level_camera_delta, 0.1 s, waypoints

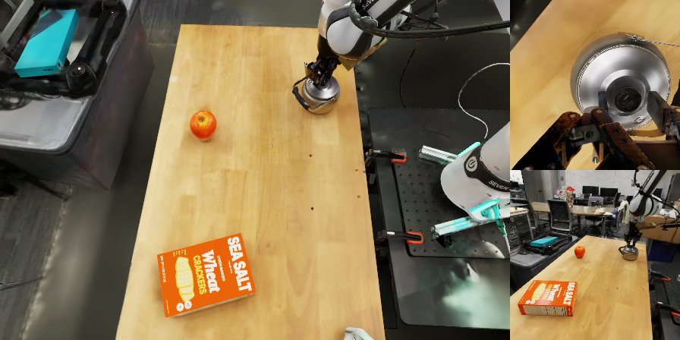R 190 713 641, 0 100 -1, -75 0 -66, 41. Camera 809, 0 90 45, 100 0 0

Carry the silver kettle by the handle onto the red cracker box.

R499486500501499499500
